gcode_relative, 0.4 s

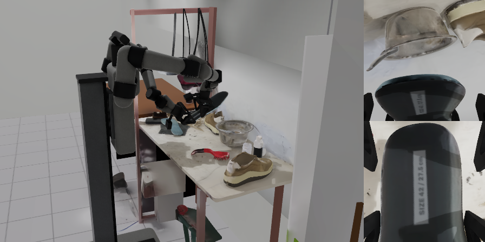R 419 53 211, -12 22 -97, 1 98 22, 71. L 369 62 186, 85 11 -51, 1 97 23, 89. Camera -363 -1632 837, 35 87 -34, 93 -37 0

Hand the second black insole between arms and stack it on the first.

T1 G91 G1 X0.0 Y0.0 Z0.0 A0.0 B0.0 C0.0 S65.2
T2 G91 G1 X3.7 Y1.3 Z-6.6 A0.0 B0.0 C0.0 S89.6
